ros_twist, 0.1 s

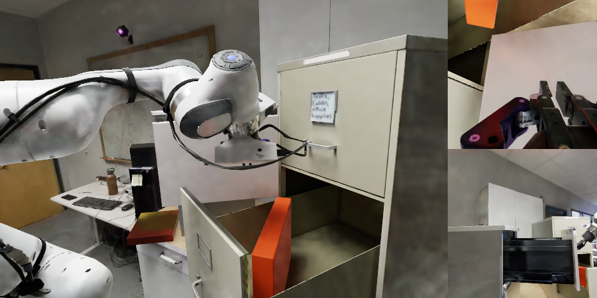R 422 -251 492, 63 28 -72, -42 91 -2, 12. Camera -173 -577 675, 81 55 -21, 55 -83 -6

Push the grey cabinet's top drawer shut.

twist: {linear: {x: 0.055, y: 0.047, z: 0.003}, angular: {x: 0.00, y: 0.00, z: 0.00}}
gripper: {position: 0.002}
